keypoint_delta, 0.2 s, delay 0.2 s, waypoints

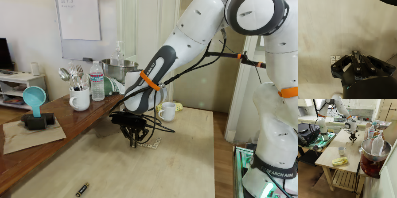R -49 503 696, -1 100 0, -95 -1 30, 17. Camera 517, 1 37 93, 100 -4 0

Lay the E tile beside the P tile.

R501498499492501503512501497
